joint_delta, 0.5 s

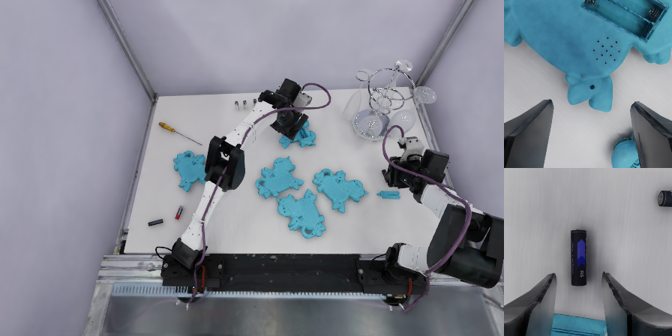R joints -19 75 29 2 -19 -18, 315 -358 53, 74 11 -67, 14 -99 -1, 35. L joints -32 146 140 -57 3 7, 481 2 69, 35 -29 -89, -64 -77 0, 60. Camera -152 50 934, 48 8 -87, 4 -100 -6

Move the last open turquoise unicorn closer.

R500500500496500500501 L499493488503499499501
